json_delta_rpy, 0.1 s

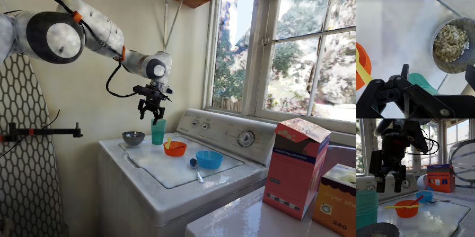R 628 328 149, -11 22 -97, -49 84 24, 80. Camera 253 -492 320, 56 81 -16, 83 -56 7

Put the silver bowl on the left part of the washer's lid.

{"arm": {"position": {"x": -0.2, "y": -0.2, "z": -0.4}, "grip": 1.00}}
